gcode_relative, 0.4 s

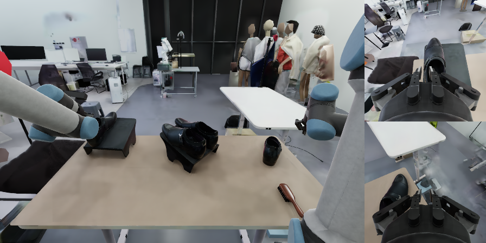R 592 -600 171, 44 -37 -82, -55 -83 8, 25. L 667 486 203, 72 6 -69, -3 -99 -12, 22. Camera -120 2 583, 90 0 -45, 0 -100 0

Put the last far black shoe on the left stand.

T1 G91 G1 X0.0 Y0.0 Z0.0 A0.0 B0.0 C0.0 S24.7
T2 G91 G1 X-6.4 Y5.7 Z6.4 A0.0 B0.0 C0.0 S22.2
